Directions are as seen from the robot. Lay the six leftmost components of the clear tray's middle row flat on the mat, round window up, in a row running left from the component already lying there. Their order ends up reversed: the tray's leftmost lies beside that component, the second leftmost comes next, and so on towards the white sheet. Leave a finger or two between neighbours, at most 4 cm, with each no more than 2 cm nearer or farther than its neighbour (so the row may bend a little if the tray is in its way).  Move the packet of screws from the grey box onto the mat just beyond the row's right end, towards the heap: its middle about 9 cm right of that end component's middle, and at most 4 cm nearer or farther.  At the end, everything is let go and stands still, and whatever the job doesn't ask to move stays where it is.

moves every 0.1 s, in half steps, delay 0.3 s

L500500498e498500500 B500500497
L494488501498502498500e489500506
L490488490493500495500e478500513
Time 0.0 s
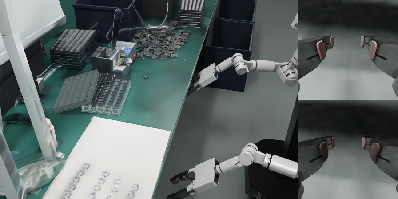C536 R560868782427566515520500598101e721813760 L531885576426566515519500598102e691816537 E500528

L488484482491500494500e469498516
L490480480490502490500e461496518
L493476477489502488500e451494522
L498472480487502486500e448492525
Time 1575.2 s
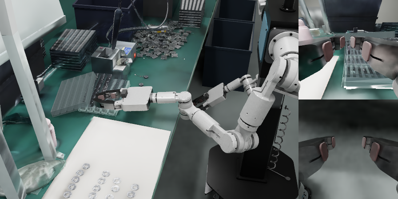C536 R576900771427567515520499598101e710772723 L435777627403517517518503598028e587769540 E500528

L500498500500500500505
L500500498
hold
L500502500
L502504500
L502504500
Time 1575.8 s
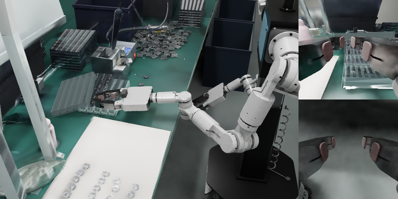C536 R576900771427567515520499598101e710772723 L435777627403517517518503598031e587769540 E500528

L500506500
L500504500
hold
hold
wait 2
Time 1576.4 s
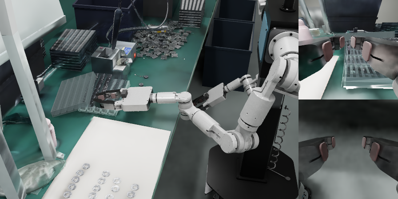C536 R576900771427567515520499598101e710772723 L435777627403516517518503598031e587769540 E500528

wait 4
L500498500
L500492500
L500486500
L502480500
L505478505500498490536
L506478511498498480536
L508468519500500480509
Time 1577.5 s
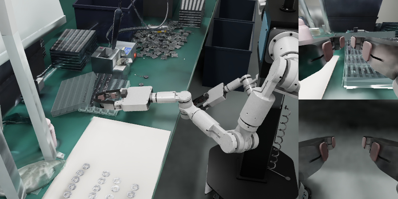C536 R576900771427567515520499598101e710772723 L435776627403518517518503598030e586768541 E500528

L505476524502500481519
L501486524501498485524
L499490527502498487506
L499496525502500487500
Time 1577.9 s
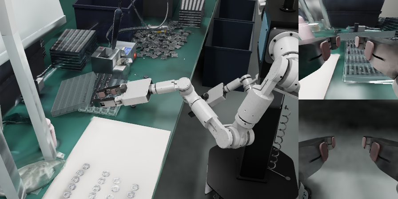C536 R576900771427567515519499598101e710772723 L437773629407534515516501599083e581764547 E500528

L499494515500500492500
L500494512500498492519
L501498514502498489519
L501496516502500491505
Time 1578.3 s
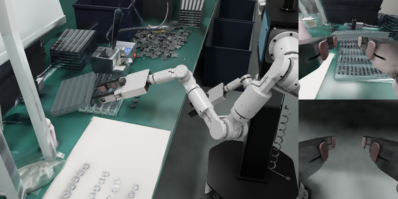C536 R576900771427567515519499598101e710772723 L437772634410541515516499599085e577761553 E500528

L501498514500500492500
L502498512500500492500
L502496510501500494500
L500498510501498494500e476476505
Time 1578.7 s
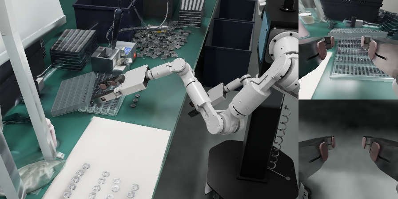C536 R576900771427567515519499598101e710772723 L438772637414548515516497599101e573757558 E500528

L499498506e477478498
L499496504500500498500
L503500504
L503500505500500498500
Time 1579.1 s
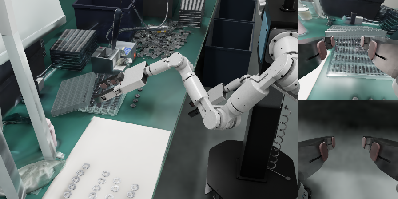C536 R576900771427567515519499598101e710772723 L438772639416551515515496599101e571754560 E500528

L503502505
L501500504500500498500
L503502504499498496500e485484499
L503500504e485484497
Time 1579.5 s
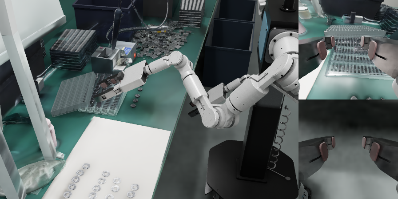C536 R576900771427567515520499598101e710772723 L439773640416553515515496599101e569752561 E500528

L501496506500500498500
L501500504
L501500504
L498500502
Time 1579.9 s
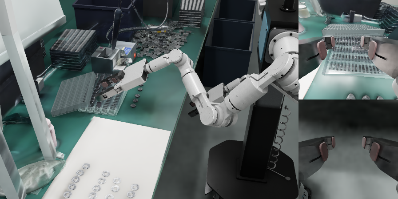C536 R576900771427567515520499598101e710772723 L440773641418555514514496599101e567750561 E500528

L496498501
L494498499
L494498501
hold
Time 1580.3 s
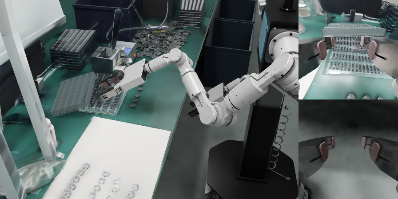C536 R576900771427567515520499598101e710772723 L439773641418555514514496599101e567749562 E500528

hold
hold
hold
L502502500
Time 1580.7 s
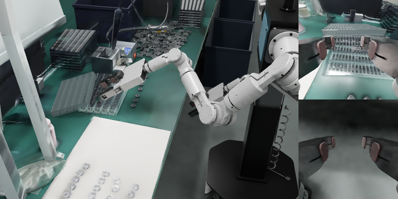C536 R576900771427567515520499598101e710772723 L439773641418555514514496599101e567749562 E500528

L504504501
L503504504
hold
L502502500
L502504500
L500506500
L500504500e495496493
L500504500e495496493
L498504498
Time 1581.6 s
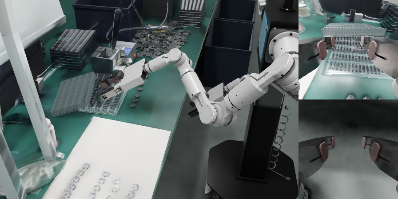C536 R576900771427567515520499598101e710772723 L439774642418555514514496599101e567749562 E500528

L500506500
hold
L500502500
L500504500
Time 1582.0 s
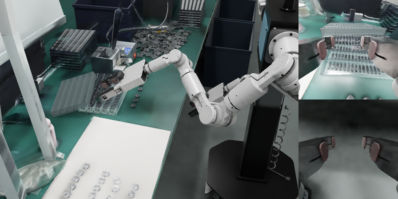C536 R576900771427567515520499598101e710772723 L439775642418555514514496599101e566749561 E500528

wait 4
L498502498
L496504499
L496502499
hold
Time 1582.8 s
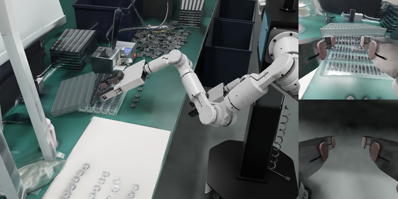C536 R576900771427567515520499598101e710772723 L439775642417554514514496599102e566749561 E500528

L498502500
L496502501
hold
L498502500
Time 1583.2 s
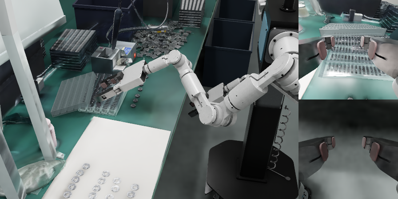C536 R576900771427567515520499598101e710772723 L438775642417554514514496599102e566749561 E500528

L498502502
L496502501
L496502501
L498502500
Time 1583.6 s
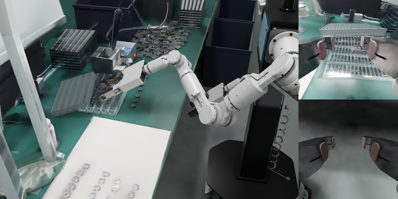C536 R576900771427567515520499598101e710772723 L437775642417554514515497599102e566749561 E500528

hold
hold
L502500500
L504498499
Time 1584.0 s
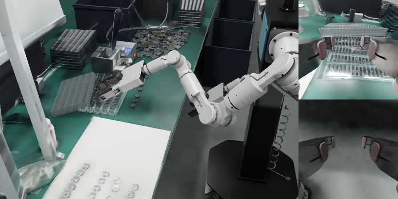C536 R576900771427567515520499598101e710772723 L437776642417554514514496599102e566749561 E500528

hold
hold
L498502500
L496504501
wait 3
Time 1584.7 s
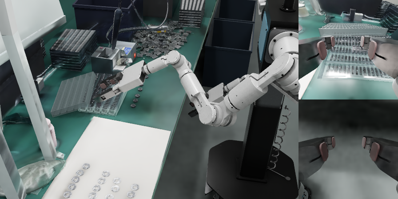C536 R576900771427567515520499598101e710772723 L437776642417554514514496599102e566749561 E500528

L502498500
L504496499
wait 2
L498502500
L496502501
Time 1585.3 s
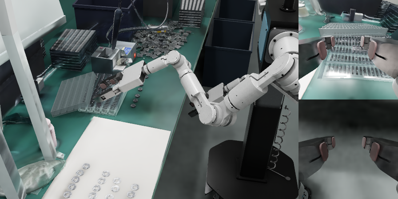C536 R576900771427567515520499598101e710772723 L437776642417554514514496599101e566749561 E500528

L498500500
hold
hold
hold
hold
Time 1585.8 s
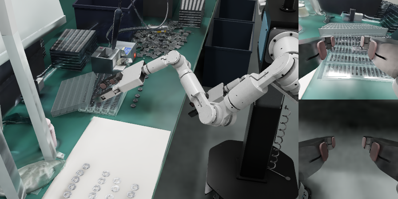C536 R576900771427567515519499598101e710772723 L437776642417554514514496599102e566749561 E500528

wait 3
L502498500
L502494500
L502490500
L500488500
L498488500
L496486501
L496486501
L498486500
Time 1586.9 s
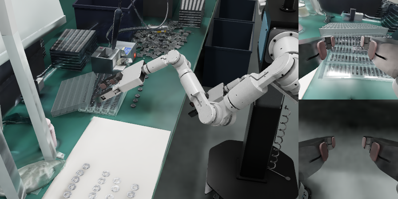C536 R576900771427567515520499598101e710772723 L437776642418555513514497599101e566748561 E500528

L498486500
L500490500
L504496501
L506500501
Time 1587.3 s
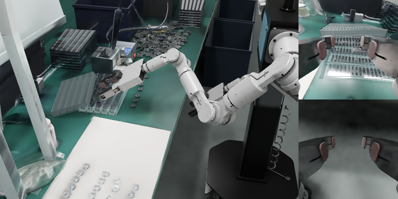C536 R576900771427567515520499598101e710772723 L437774642418555513513496599101e565747562 E500528

L504500499
L504500499
L506500499
L506500499
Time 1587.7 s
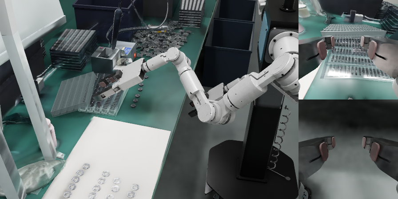C536 R576900771427567515520499598101e710772723 L437773642418555513513496599101e565747562 E500528

L504500499
hold
hold
hold
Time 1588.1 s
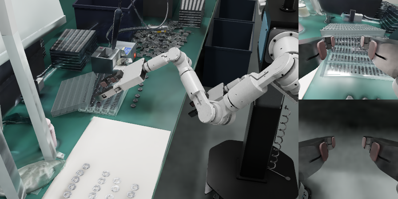C536 R576900771427567515520499598101e710772723 L438773642418556514514496599101e565748562 E500528

hold
L501494496
L502490489
L500492490
L499496494
L499498496
L501498496
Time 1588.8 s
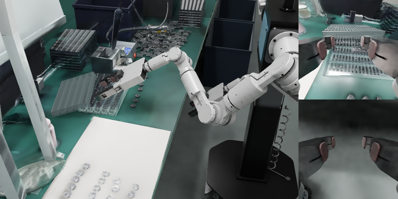C536 R576900771427567515520499598101e710772723 L439772641418555514514496599101e565748561 E500528

L501498494
hold
hold
hold
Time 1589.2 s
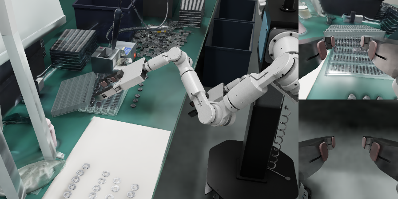C536 R576900771427567515520499598101e710772723 L439771640418555514514496599101e565748560 E500528

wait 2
L498502502
L499502504
L501502504
L501502506
L499502506
L499502506
L499500504
L501502504
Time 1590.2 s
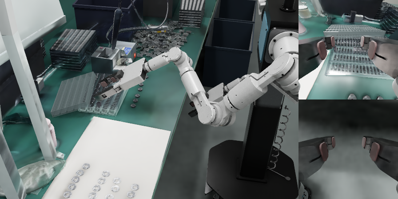C536 R576900771427567515520499598101e710772723 L439772640418555514514496599101e565748560 E500528

L501502504
L501504504
L501502504
hold
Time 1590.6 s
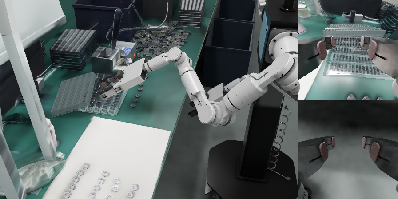C536 R576900771427567515520499598101e710772723 L439772641418555514514496599101e565748561 E500528

hold
hold
hold
L502502500
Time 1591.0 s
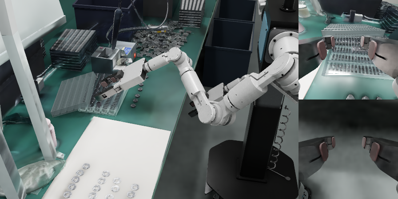C536 R576900771427567515520499598101e710772723 L439773641418555514514496599101e566748561 E500528

L502506500
L502506500
L502504500
L502504502
L500504500
L500504500
L500504500
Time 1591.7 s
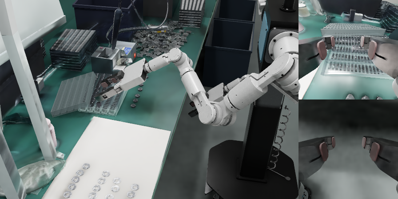C536 R576900771427567515520499598101e710772723 L439774642418555514514496599101e566749561 E500528

L500504500
L500504500
L500506500
hold
